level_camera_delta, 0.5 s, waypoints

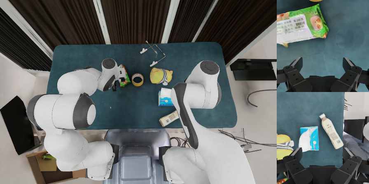R 258 855 286, 0 100 -1, -5 -1 -100, 85. L -181 1085 462, -7 100 7, 18 8 -98, 85. Camera 1169, 0 94 34, 100 0 0

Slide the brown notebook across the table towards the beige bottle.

L313506418495496502501
